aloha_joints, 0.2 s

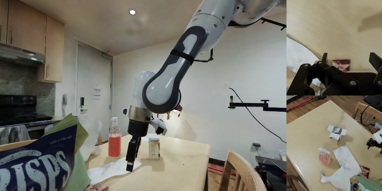R joints 15 36 -1 -115 4 160 -17, 622 155 126, 14 7 -99, -45 89 -1, 88. Camera 349 506 364, 54 -84 4, -84 -54 1
[0.262, 0.628, -0.021, -2.006, 0.076, 2.790, -0.304, 0.99]

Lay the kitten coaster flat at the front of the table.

[0.256, 0.772, 0.002, -1.851, 0.080, 2.803, -0.313, 0.99]
